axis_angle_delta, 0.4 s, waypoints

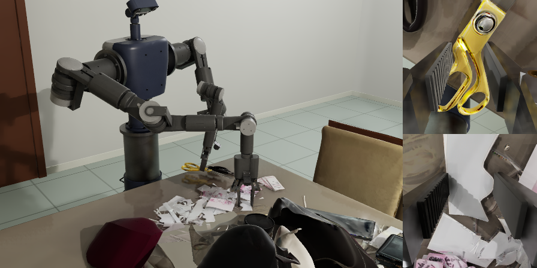R 596 -91 13, 1 1 -100, -82 -58 -1, 41. L 313 44 45, -19 -7 -98, 41 -91 -1, 29. Camera 1329 -1481 863, -52 78 -34, 83 56 0

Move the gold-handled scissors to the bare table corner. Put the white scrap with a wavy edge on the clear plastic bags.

right gripper: 3.8
left position: 0.1 -0.4 1.8; rotation: -0.92 -0.39 -0.03 0.9; gripper: 1.7
